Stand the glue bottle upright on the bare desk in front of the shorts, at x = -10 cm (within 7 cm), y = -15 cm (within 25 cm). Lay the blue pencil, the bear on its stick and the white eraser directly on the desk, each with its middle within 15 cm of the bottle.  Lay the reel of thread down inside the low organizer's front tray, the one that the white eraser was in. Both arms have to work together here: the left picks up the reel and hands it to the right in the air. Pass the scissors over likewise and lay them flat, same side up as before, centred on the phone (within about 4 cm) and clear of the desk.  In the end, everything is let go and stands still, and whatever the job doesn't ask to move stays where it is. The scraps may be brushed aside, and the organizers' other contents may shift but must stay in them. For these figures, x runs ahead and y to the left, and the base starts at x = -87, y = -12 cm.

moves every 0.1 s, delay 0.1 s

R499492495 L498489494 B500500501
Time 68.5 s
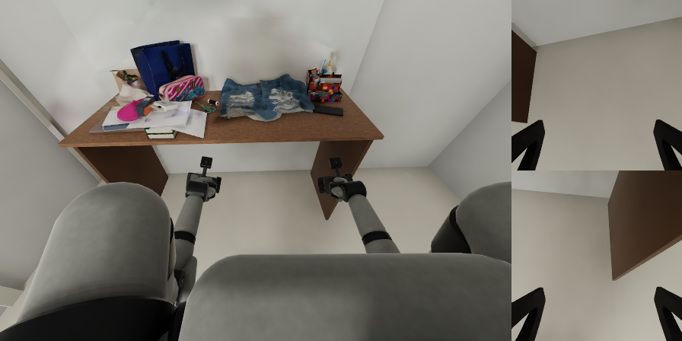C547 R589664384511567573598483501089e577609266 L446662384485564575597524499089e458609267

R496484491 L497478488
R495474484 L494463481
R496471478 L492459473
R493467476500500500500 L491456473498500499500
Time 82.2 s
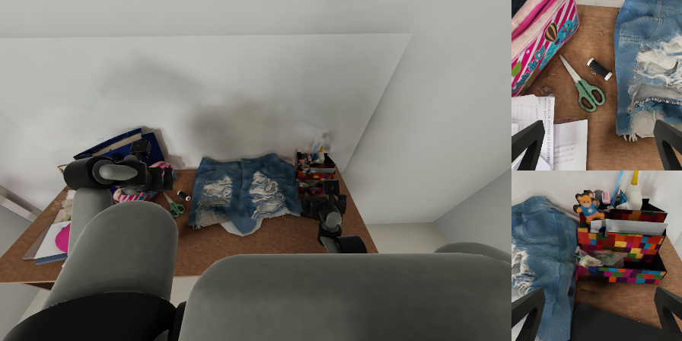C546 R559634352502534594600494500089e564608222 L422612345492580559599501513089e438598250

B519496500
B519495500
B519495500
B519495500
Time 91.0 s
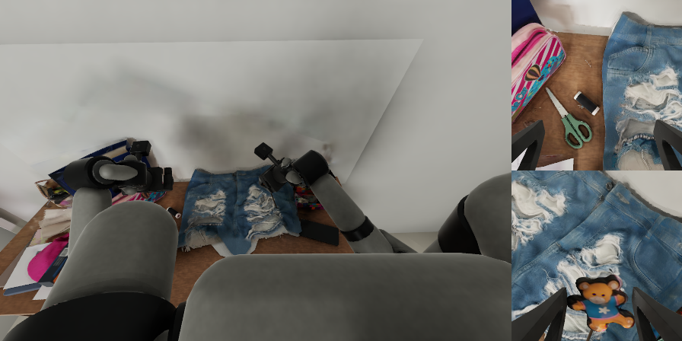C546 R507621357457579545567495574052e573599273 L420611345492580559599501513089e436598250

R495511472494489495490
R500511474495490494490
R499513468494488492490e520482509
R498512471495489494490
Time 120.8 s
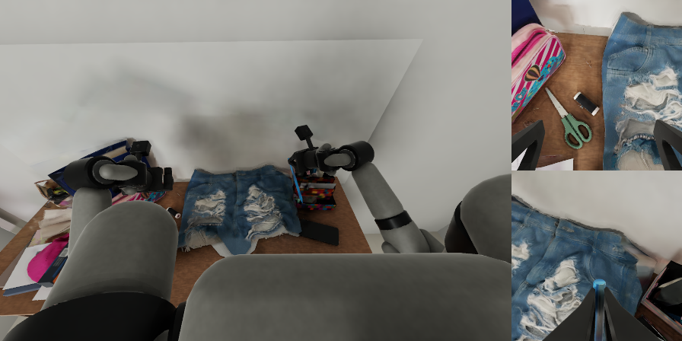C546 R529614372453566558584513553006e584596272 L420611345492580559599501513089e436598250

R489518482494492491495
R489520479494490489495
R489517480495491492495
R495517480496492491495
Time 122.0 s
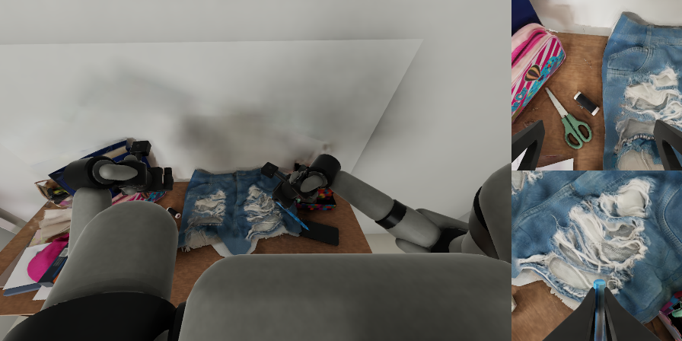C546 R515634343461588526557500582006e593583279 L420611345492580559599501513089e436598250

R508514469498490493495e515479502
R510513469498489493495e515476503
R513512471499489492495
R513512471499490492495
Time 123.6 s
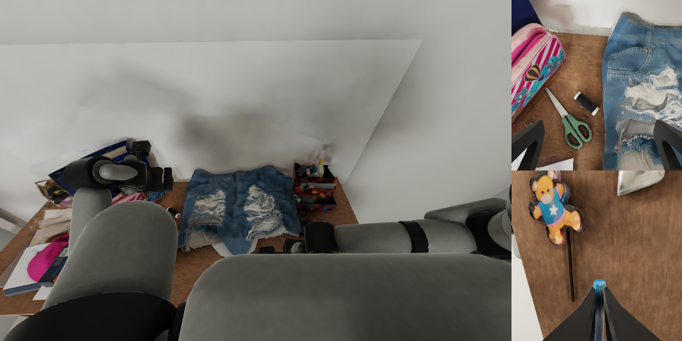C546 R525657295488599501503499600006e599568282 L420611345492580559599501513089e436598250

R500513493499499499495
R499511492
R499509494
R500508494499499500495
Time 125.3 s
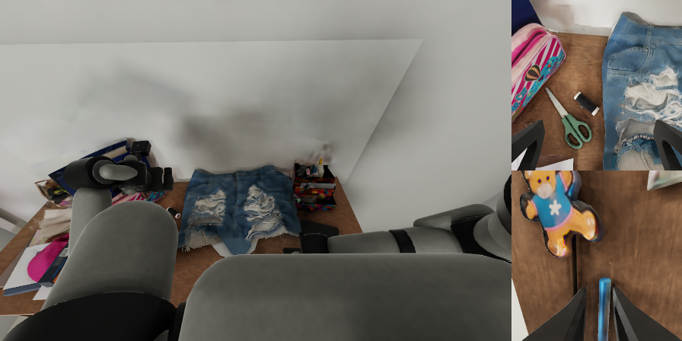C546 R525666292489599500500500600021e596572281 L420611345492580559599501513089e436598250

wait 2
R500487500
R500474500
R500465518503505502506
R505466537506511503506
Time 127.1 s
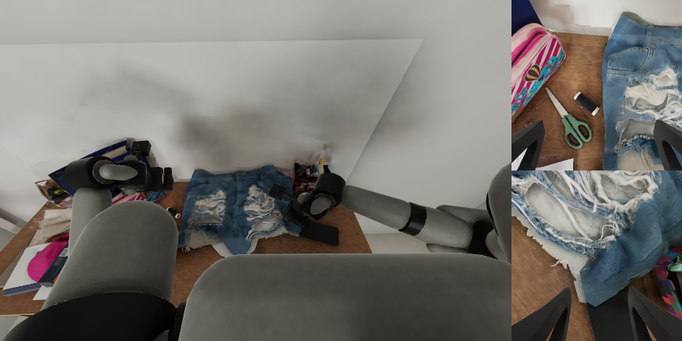C546 R529642337479593531551484585046e601574278 L420611345492580559599501513089e436598250

R516490527505511505506e502511489
R517490527506511506506e502512487
R515491523505509506500
R517491522505509506500
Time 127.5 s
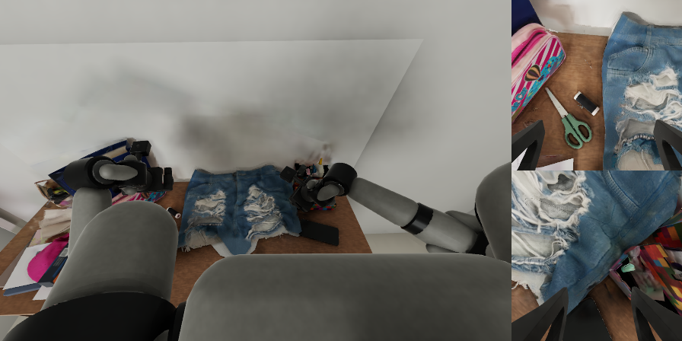C546 R536637349478588542565481574051e602578274 L420611345492580559599501513089e436598250

R521488525506510506500
R523489524506510505500e500512487
R522491522507511506500e497517484
R519492520507512508500
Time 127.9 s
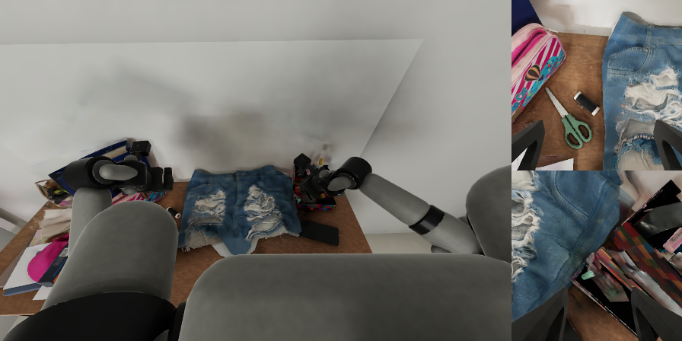C546 R547632360479582553577480561051e603580271 L420611345492580559599501513089e436598250

R510494514505508507500
R514492516507510507500
R519491520509513509500e486523484
R521494517509515509500e481529480
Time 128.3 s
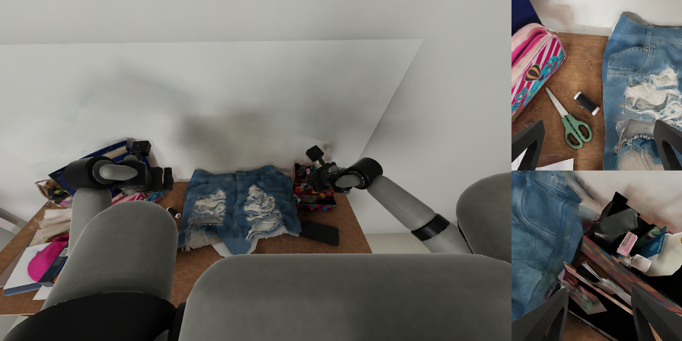C546 R555629368481574564587483546051e601586265 L420611345492580559599501513089e436598250

R514497511509514510500
R511497508510514511500
R515497508510515510500
R514499508510514510500e466527481
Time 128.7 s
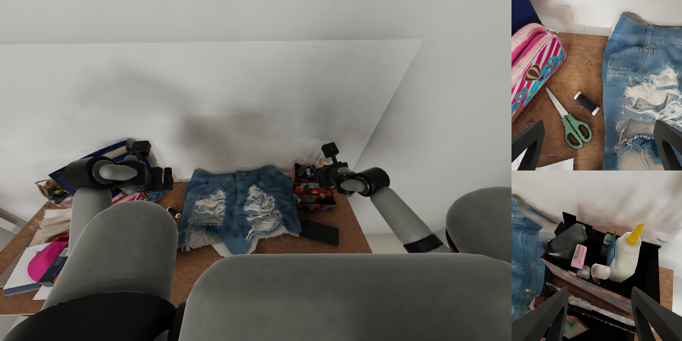C546 R564628373487563577596489525051e593596258 L420611345492580559599501513089e436598250

R514500509510514510500e459527484
R507504511507510508500
R501506512503505504500
R502504512502503501500
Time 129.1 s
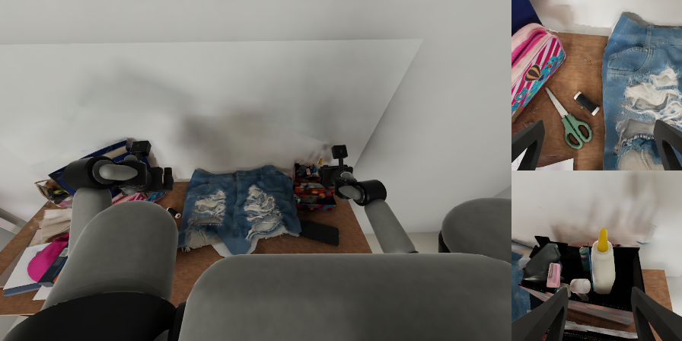C546 R569630376494553584600499508051e582604253 L420611345492580559599501513089e436598250

R501497513503502501500e481506506
R501496512503502501500e478507505
R500499509502502503500
R501504507
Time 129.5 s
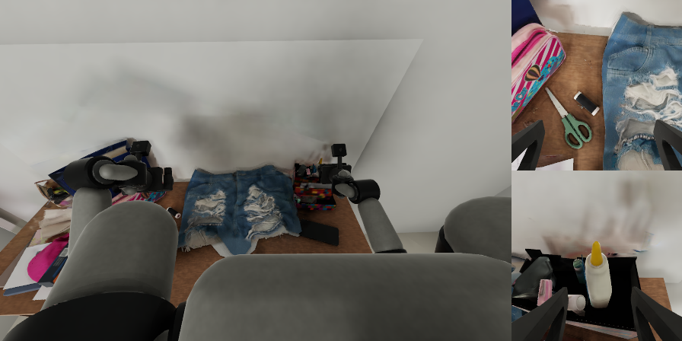C546 R569630381496551586600500504051e576606255 L420611345492580559599501513089e436598250

R502500508502501501500
R502497509503501501500e487503504
R501494507e488502504
R499496503
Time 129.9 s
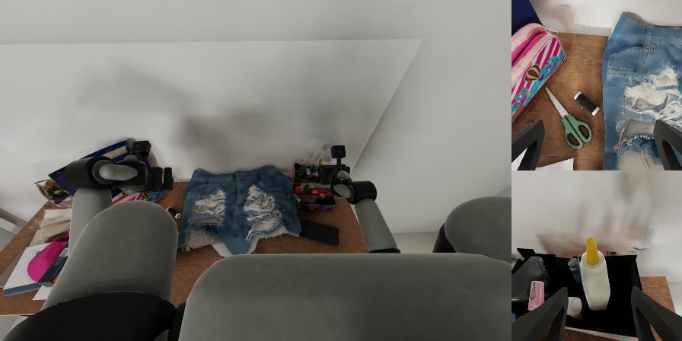C546 R570632382497550587600501503051e573607256 L420611345492580559599501513089e436598250

R499497502
R499497501
R499497501
R499498501
R499498501
R499498501
R499498501
R500498501
R497502507500503500500
R494505513499506500500
R495502510500504500500
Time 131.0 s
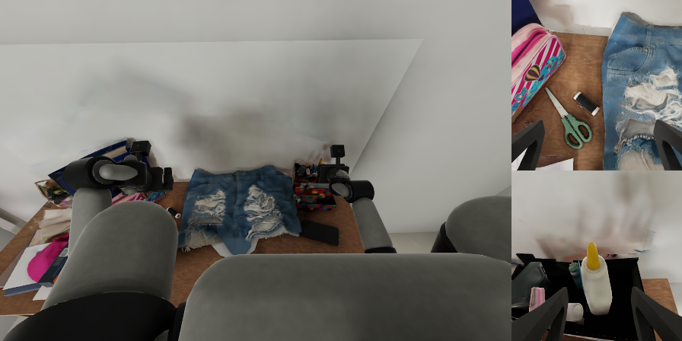C546 R570633383498550587600502502051e571607257 L420611345492580559599501513089e436598250

R498498511e486500509
R502501511e486500509
R499503511500501500500
R501501510
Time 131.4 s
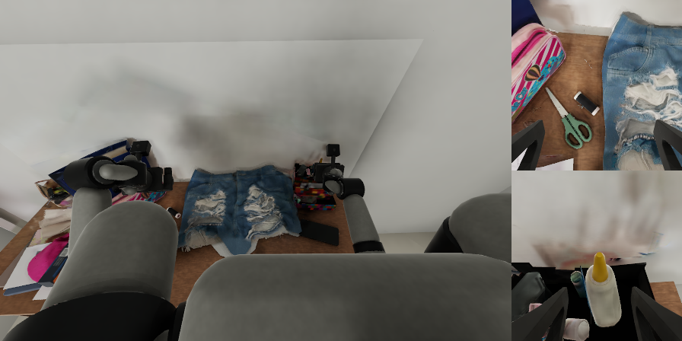C546 R568635388501550586600502498051e566607262 L420611345492580559599501513089e436598250

R501500509
R501500508
R501501508
R502501508e491498507
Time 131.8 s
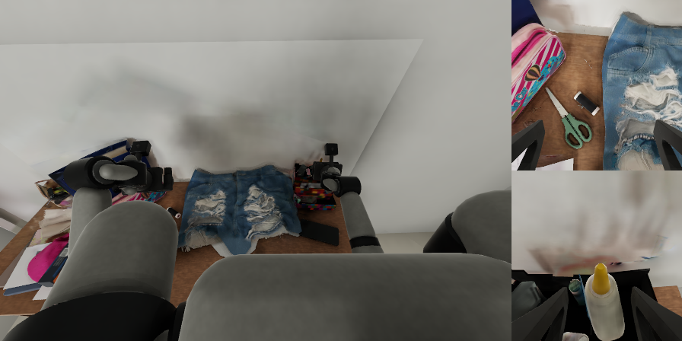C546 R568637390501551586600501498051e564607264 L420611345492580559599501513089e436598250

R501499506e490499505
R500498503501501501460
R501499501500501500460
R502500500500501500464
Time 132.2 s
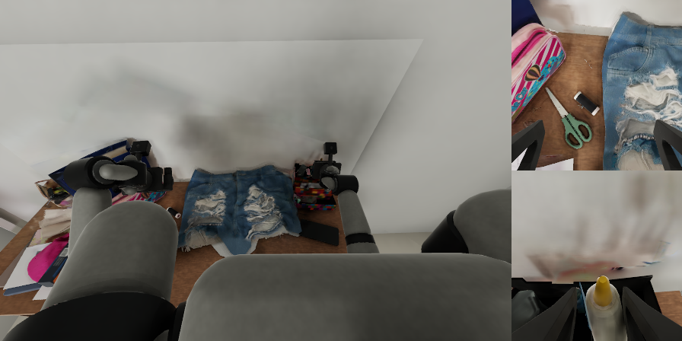C546 R568637392501550587600502497032e562606266 L420611345492580559599501513089e436598250

R502501500500500499473
R502501500500500499474
R502501500499500499474
hold
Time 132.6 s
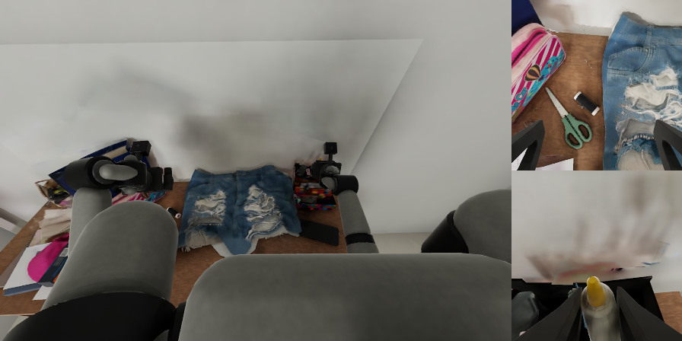C546 R568637392502550587600502497027e562606266 L420611345492580559599501513089e436598250

hold
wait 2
R500492499
R500484499
R499477500
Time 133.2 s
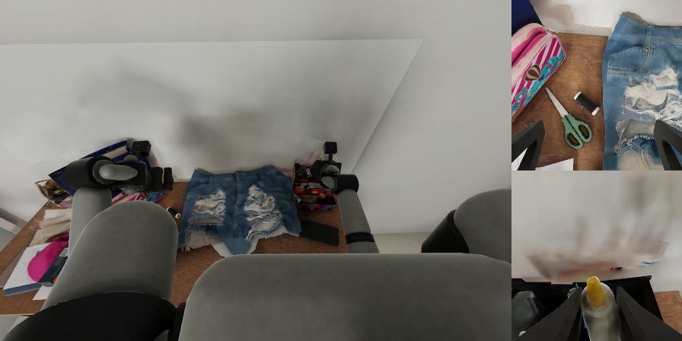C546 R568636392502551586600501497027e562606266 L420611345492580559599501513089e436598250

R498473502
R499473502
R499472502
R499472502e496499504
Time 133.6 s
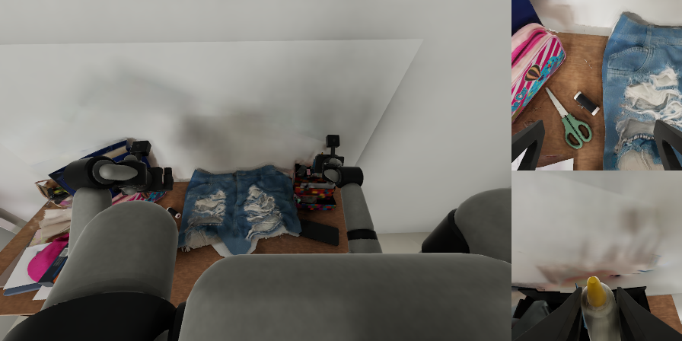C546 R568628392502551586600501497027e562606267 L420611345492580559599501513089e436598250

R499472502e495498504
R500481502
R499488502
R498495501
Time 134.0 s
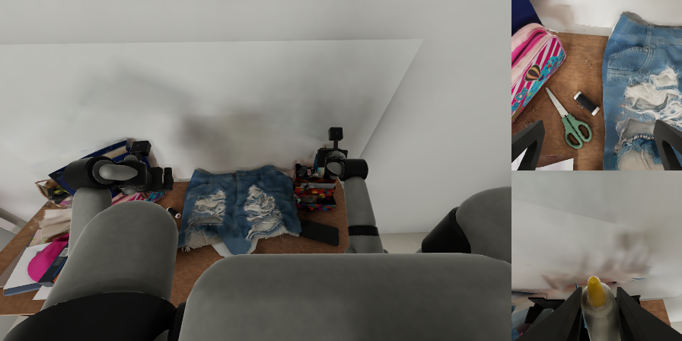C546 R568621392502551586600500497027e561606268 L420611345492580559599501513089e436598250

R498495501
R498495501
R498495501
R498496501
R499497500
R499498500
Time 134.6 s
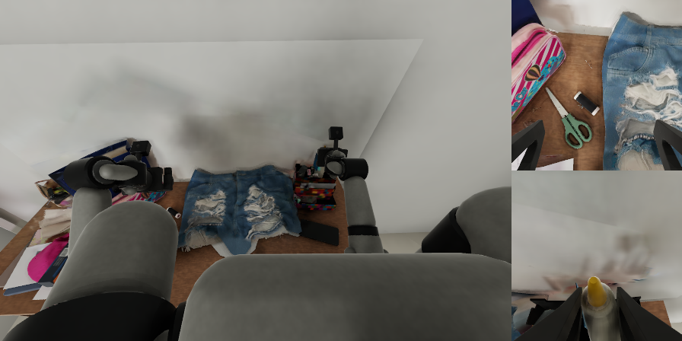C546 R568620392502551586600501497027e561606268 L420611345492580559599501513089e436598250

hold
hold
hold
R500487500
R500475500
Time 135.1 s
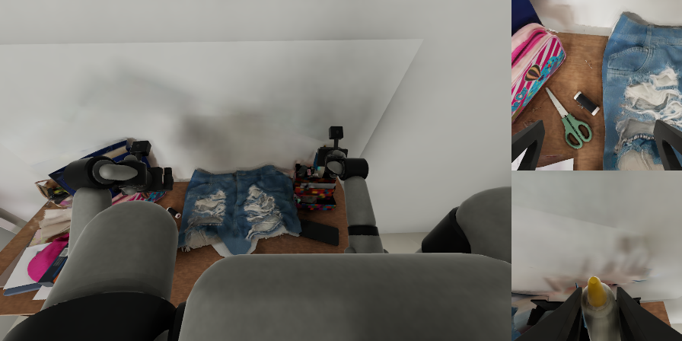C546 R568620392502551586600501497027e561605269 L420611345492580559599501513089e436598250

R499453502
R499441503
R486451501503493501490
R473467498502485500490
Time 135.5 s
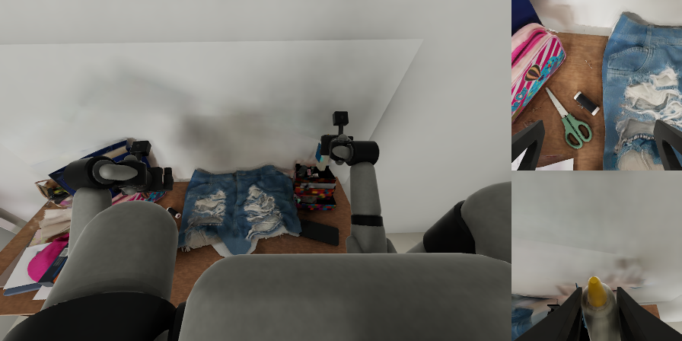C546 R566603392500550586600501499027e562603273 L420611345492580559599501513089e436598250

R465490493500481500490
R467501491499481499490
R468502492500481499490
R467500493501480499490
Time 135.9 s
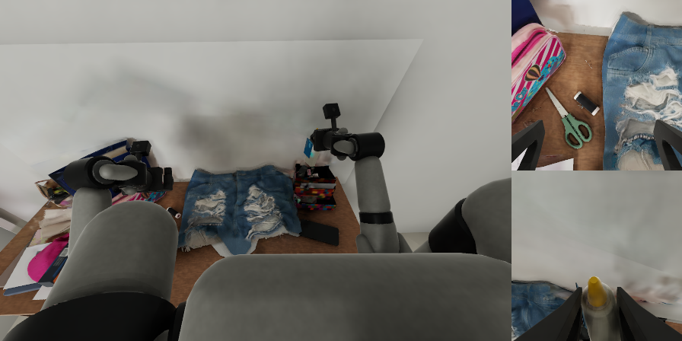C546 R552599389477551583597503525027e569602273 L420611345492580559599501513089e436598250

R467498492502480499490
R467499491501480499490
R469501487501481499490
R470502485502481499490
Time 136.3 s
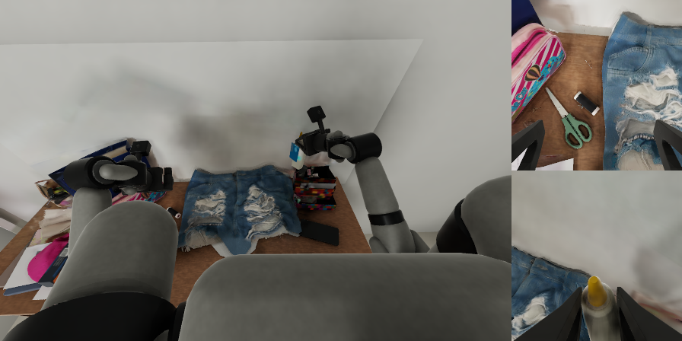C546 R537600385454550574586503551027e577599273 L420611345492580559599501513089e436598250

R484504490501489499490
R485504488500489499490
R479504482501484500490
R481503485501487500490
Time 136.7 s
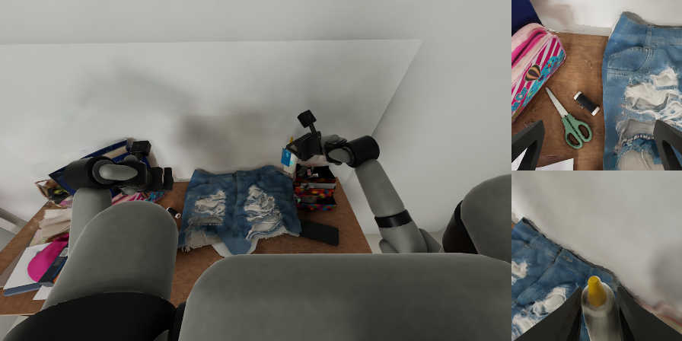C546 R528602380440550563574503568027e583597272 L420611345492580559599501513089e436598250

R486505483501489499490
R482506477501486499490e519490494
R483507478500487500490e518490495
R487509477500489500490
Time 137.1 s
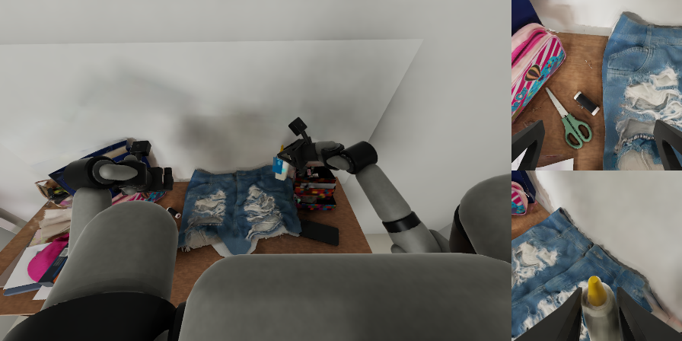C546 R519604371429550550559503580027e589594270 L420611345492580559599501513089e436598250

R487508475502488499490
R484510471501486500490
R488514469499487500490
R491515468500488499490
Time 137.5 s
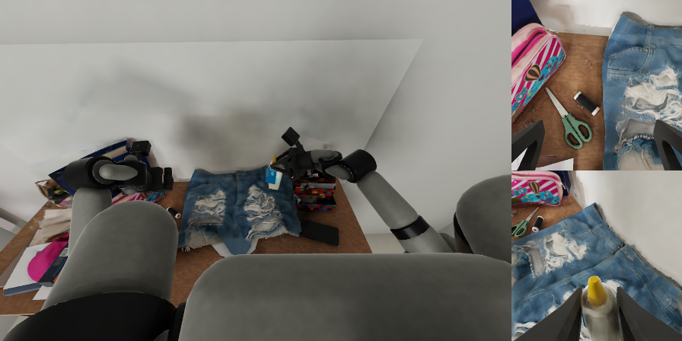C546 R513607361421549537544502590027e594592267 L420611345492580559599501513089e436598250

R489514466501487499490e517488491
R492515465500487499490e519486491
R498515466500488499490
R498513465500488500490
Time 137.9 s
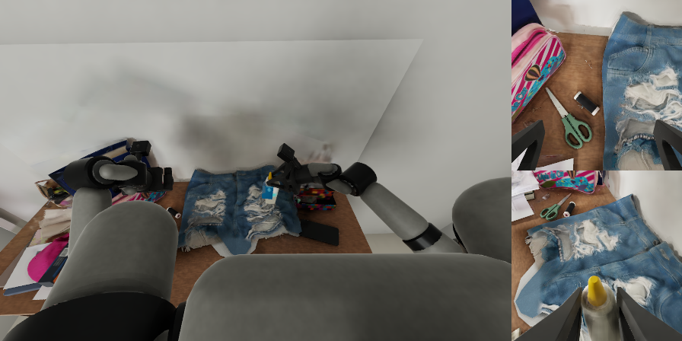C546 R509613348416549523527501596027e599589263 L420611345492580559599501513089e436598250

R498511475499492500490
R502511475499493500490
R504511470501491500490e518482492
R505515464500490499490e520478491
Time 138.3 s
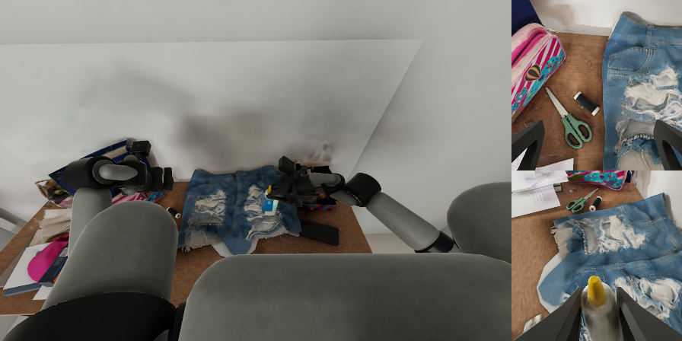C546 R508616337413549512514501599027e604586259 L420611345492580559599501513089e436598250

R505512476499494499490
R507508479500495500490
R509510471501493501490
R512515464500491500490e518475492
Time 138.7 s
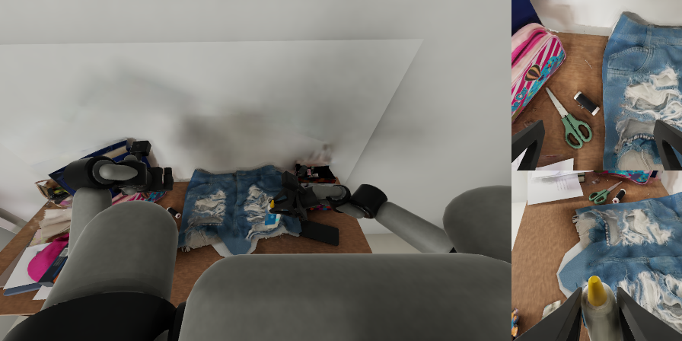C546 R510620327413549503504500600027e609580256 L420611345492580559599501513089e436598250

R509513475499495499490e513478499
R510510478499495499490
R513509477501494500490
R513512471500493499490
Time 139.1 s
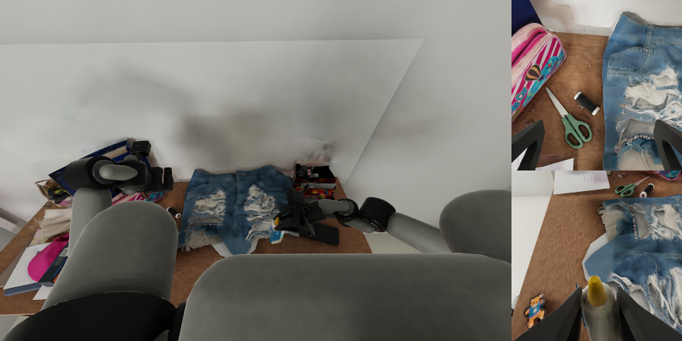C546 R512625316413549496496501600027e614574254 L420611345492580559599501513089e436598250

R509512475499495499490
R505512484500497500490e504489503
R503513488500497501490e501493504
R507515495
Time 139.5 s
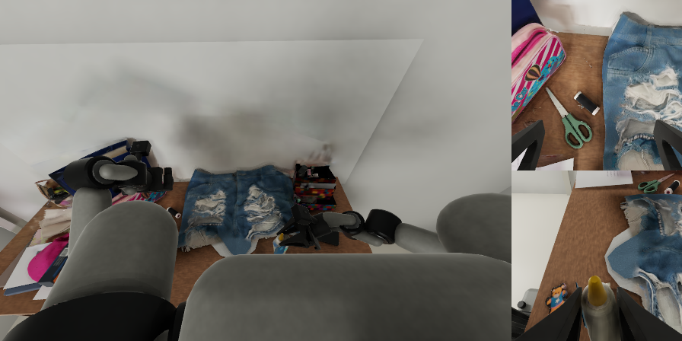C546 R515630306413548488487503599027e616569253 L420611345492580559599501513089e436598250

R506510499
R502508496501499500490
R502507495
R502507495e500497503
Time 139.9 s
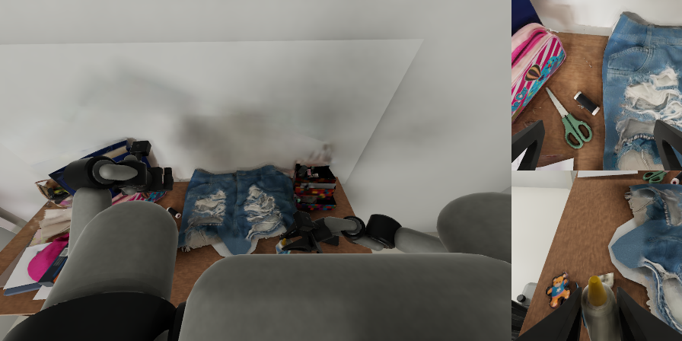C546 R517634305414550488486501599027e616569253 L420611345492580559599501513089e436598250

R501506494500499501490e500497504
R502506498
R503504503502499500490
hold
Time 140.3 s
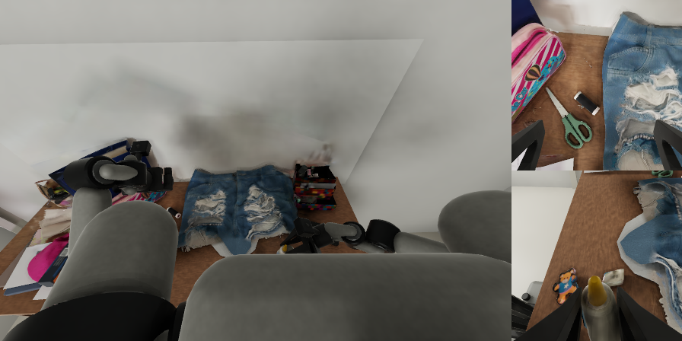C546 R518637302415550485485503599027e616569253 L420611345492580559599501513089e436598250

hold
R502501501500500499524
R502501501500500499524
R502501501500500500521
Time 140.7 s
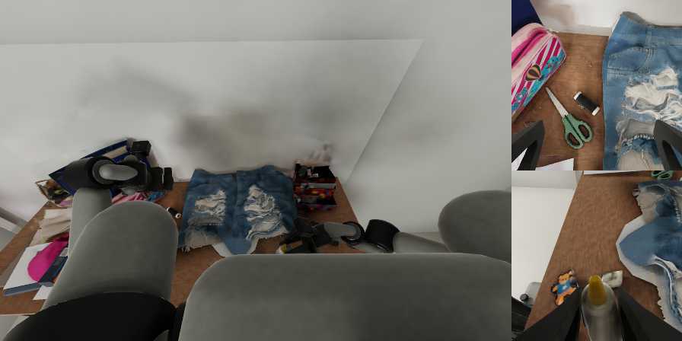C546 R517637302414549485484502599037e616569253 L420611345492580559599501513089e436598250

hold
hold
R499498499
R499498500
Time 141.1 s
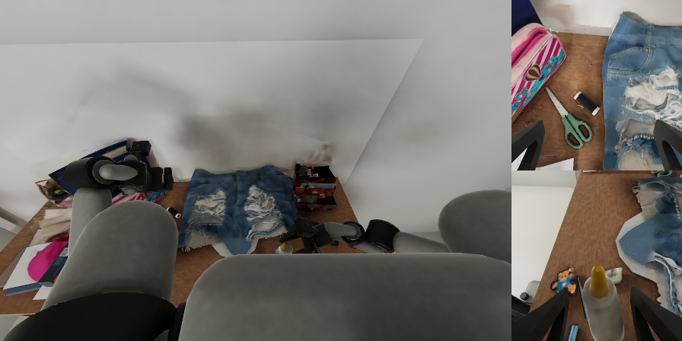C546 R518638303414550485484502599050e616569253 L420611345492580559599501513089e436598250

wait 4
R509494501 L499507501500496500495
R518489503 L498515501499492499495
R528486507501502499500 L501522501498490498489
R531483512502503499500 L500524501497489498491
R526484512502503500500 L501518501498491497500
